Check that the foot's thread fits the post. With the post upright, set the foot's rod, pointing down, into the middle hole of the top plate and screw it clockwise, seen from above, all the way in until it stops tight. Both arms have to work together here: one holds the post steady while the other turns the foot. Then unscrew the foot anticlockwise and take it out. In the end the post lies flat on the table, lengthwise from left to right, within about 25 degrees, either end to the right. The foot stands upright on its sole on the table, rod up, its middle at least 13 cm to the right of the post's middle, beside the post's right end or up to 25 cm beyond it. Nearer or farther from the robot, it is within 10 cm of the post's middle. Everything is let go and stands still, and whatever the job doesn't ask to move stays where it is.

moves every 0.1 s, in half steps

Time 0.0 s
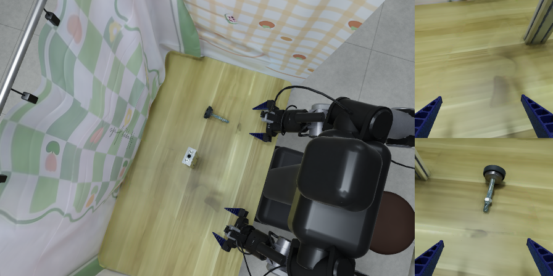C582 R543831320421560510513501599104e659766303 L509828219426557536544501590104e616769169

R492502502498502494460 L473492507496502493486
R482504504497504490460 L447482511493502485486
R467498508496506487460 L410458520493504483492
R463500510496506482475 L392454524490504480500
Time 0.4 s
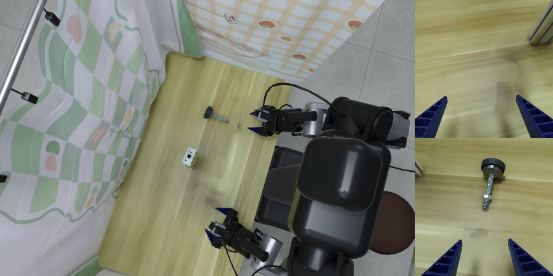C582 R540833321427568511516502599054e653773304 L498826221436569534546499589090e599780169

R457496511497508484487 L389432527488504481500e274578502
R459498509495508483500e425560547 L400420529488502481500e264540516
R459500509495508483500e417554564 L423400528489500487500
R457500509498504482500 L444388530492498488500
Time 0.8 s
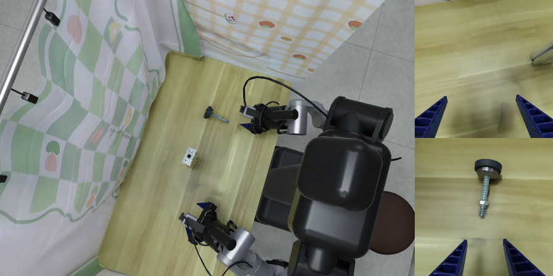C582 R533833323438578512523502597046e637785311 L482810226447580528546499589090e555786171

R460502506496506482500 L459384530494496487500
R458500507495508483500e404532547 L465382530494496489500e300328425
R461504508494508481500e403522558 L474388531489496491500e330306453
R459502511496504482500 L476390545489496493500
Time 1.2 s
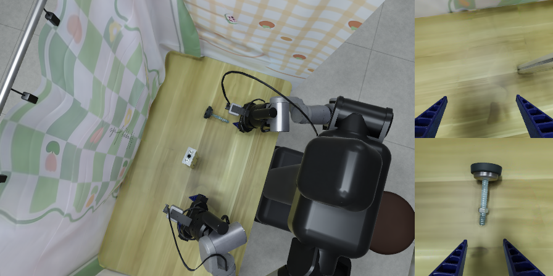C582 R525834324451586512528503596046e617791319 L477787234455586523543498590090e519759167

R461504510496506480500 L495412571492498494500
R463504508496508480500 L509428587494496495500e426378572
R461502508494508481500e409488545 L527458598495496497500e445408586
R463504508494508481500e412480555 L531474606
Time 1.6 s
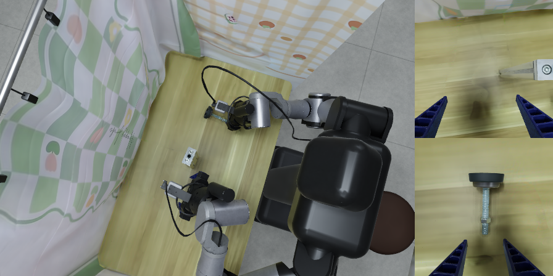C582 R518835325464593510534502594046e598791324 L480775253457588519539499592090e504737182

R463502516498506480500 L541490609
R464504507496506480500 L541490609500498500500
R469502508497506484500 L531492585e494458582
R478504505496504489500e452472534 L522494562e500460559
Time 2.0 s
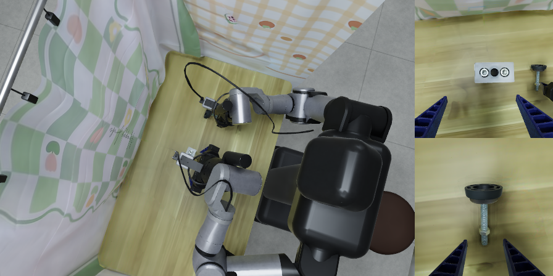C582 R512836327477597509538500593046e584788328 L488773272457588519539499592090e501730201

R490502501498502494500e477478534 L510498531
R496500508 L503500510
hold
hold
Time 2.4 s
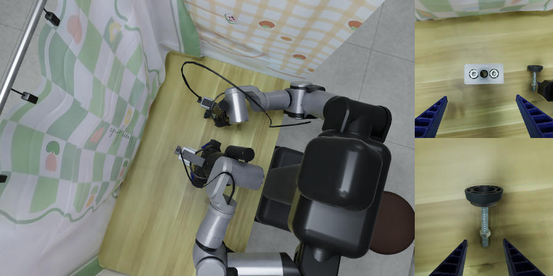C582 R511836327478597509538500592046e582785331 L488773275457588519539500592090e501728204

hold
R496518501 L492518507
R492538502 L486536515
R495554504 L481550512
R494560502e504496511 L478554509e500492494
